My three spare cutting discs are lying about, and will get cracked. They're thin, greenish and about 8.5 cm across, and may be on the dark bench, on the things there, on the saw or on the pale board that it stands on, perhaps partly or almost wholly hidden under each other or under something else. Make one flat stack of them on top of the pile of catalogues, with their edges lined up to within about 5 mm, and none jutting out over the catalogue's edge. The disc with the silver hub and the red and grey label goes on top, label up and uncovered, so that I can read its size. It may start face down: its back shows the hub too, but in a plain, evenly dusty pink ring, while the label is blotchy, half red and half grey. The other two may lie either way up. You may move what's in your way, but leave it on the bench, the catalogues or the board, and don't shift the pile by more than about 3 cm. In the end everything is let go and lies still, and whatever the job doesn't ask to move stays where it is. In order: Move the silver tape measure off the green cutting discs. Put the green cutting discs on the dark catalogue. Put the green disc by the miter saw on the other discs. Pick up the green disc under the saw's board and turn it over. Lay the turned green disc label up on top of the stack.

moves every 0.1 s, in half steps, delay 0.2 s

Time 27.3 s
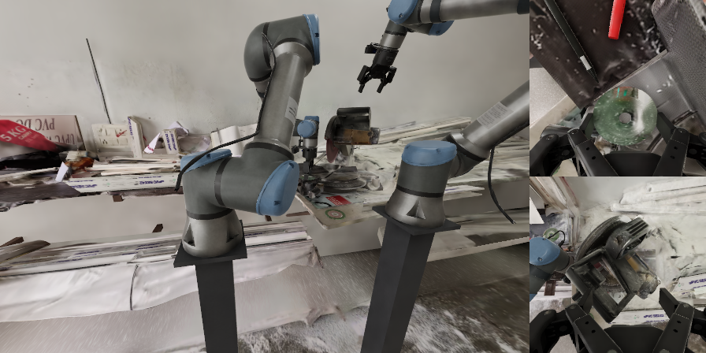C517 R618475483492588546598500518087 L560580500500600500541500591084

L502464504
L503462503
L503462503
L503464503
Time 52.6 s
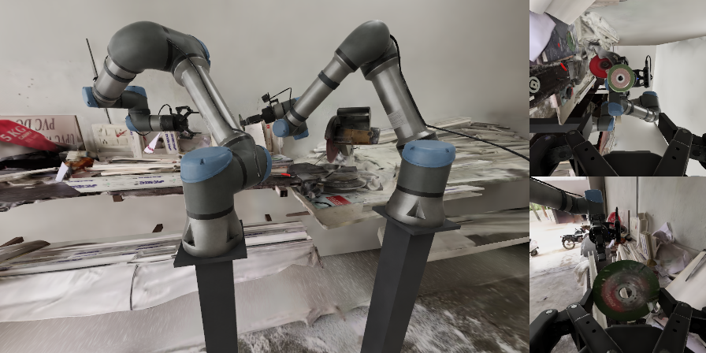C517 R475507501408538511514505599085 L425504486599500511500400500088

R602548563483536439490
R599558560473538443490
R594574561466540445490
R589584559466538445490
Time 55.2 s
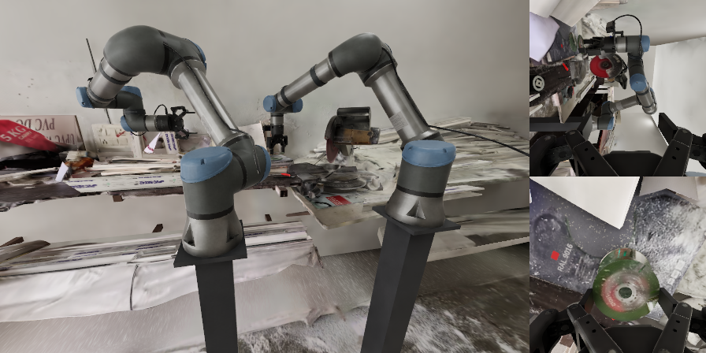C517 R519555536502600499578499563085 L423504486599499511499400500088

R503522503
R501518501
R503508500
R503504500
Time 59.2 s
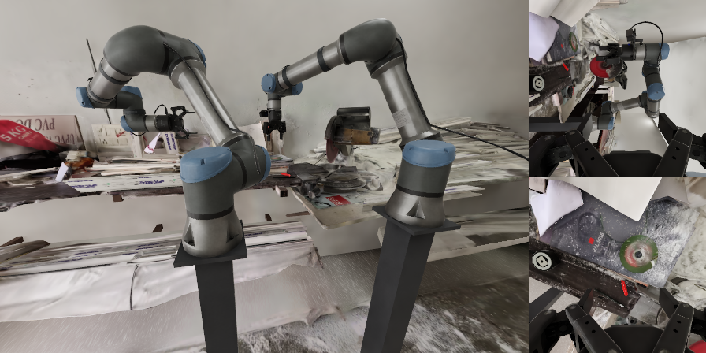C517 R516533525502600500578499563087 L423504486599499511499400500088

done
